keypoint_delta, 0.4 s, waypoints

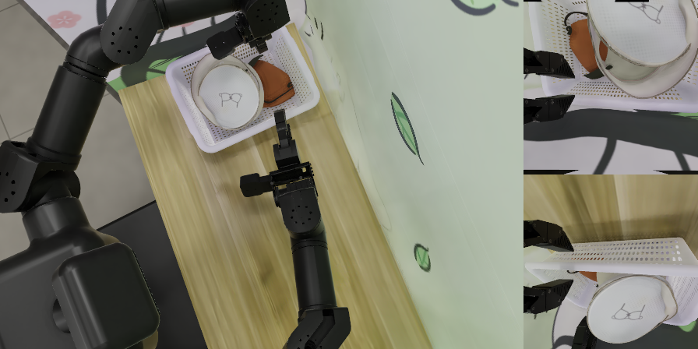R 50 1144 324, -7 57 82, -26 -80 54, 48. L -16 1093 528, 3 96 27, -43 -23 87, 29. Camera 1243, 0 99 16, 100 0 0

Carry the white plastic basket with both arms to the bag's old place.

R498507512497495503501501498 L500500500499498504503500496
